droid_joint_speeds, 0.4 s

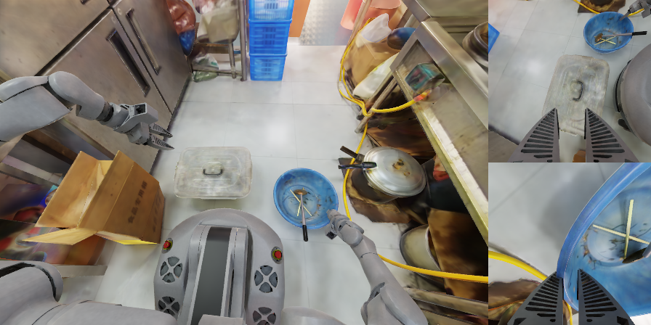R joints -55 -62 -33 -66 -82 13 13, 399 -596 128, 45 -19 -87, 55 83 11, 25. L joints -67 74 104 -122 -42 60 -56, 518 217 645, 26 -28 -92, -94 -30 -18, 48. Camera 125 -138 1208, 48 7 -87, 7 -100 -4

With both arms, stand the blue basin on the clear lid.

[-0.03, -0.04, 0.03, -0.09, 0.02, 0.00, 0.09, 0.84, 0.16, -0.26, 0.04, 0.08, 0.00, -0.15, 0.04, 0.63]
